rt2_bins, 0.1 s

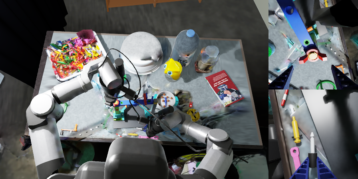R 340 -83 43, 1 51 -86, 97 -21 -11, 15. L 423 88 323, -3 -8 -100, -95 31 1, 70. Camera 39 -12 1326, 40 0 -91, 5 -100 2

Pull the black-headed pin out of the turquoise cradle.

0 128 124 127 125 125 134 255 128 128 128 128 128 128 81
